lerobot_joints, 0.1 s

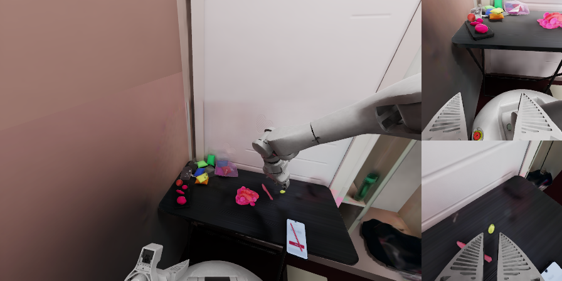R joints 28 -35 -132 -97 171 35 -62, 450 -302 71, 28 -41 -87, -82 -57 0, 29. L joints 122 8 4 -141 1 44 -4, 188 168 -22, 69 -15 -71, -21 -98 0, 119. Base. Camera -121 24 645, 86 0 -50, -1 -100 0
{"right_j1.pos": 28.2, "right_j2.pos": -34.6, "right_j3.pos": -132.2, "right_j4.pos": -97.0, "right_j5.pos": 170.7, "right_j6.pos": 35.5, "right_j7.pos": -62.5, "right_grip.pos": 24, "left_j1.pos": 122.4, "left_j2.pos": 8.5, "left_j3.pos": 4.4, "left_j4.pos": -141.5, "left_j5.pos": 1.2, "left_j6.pos": 43.7, "left_j7.pos": -3.8, "left_grip.pos": 99, "forward.pos": 0.0, "left.pos": 0.0, "turn_left.pos": 0.0}

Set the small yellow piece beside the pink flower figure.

{"right_j1.pos": 26.1, "right_j2.pos": -34.6, "right_j3.pos": -132.5, "right_j4.pos": -94.1, "right_j5.pos": 170.0, "right_j6.pos": 33.7, "right_j7.pos": -60.1, "right_grip.pos": 25, "left_j1.pos": 122.4, "left_j2.pos": 8.5, "left_j3.pos": 4.4, "left_j4.pos": -141.5, "left_j5.pos": 1.2, "left_j6.pos": 43.7, "left_j7.pos": -3.8, "left_grip.pos": 99, "forward.pos": 0.0, "left.pos": 0.0, "turn_left.pos": 0.0}
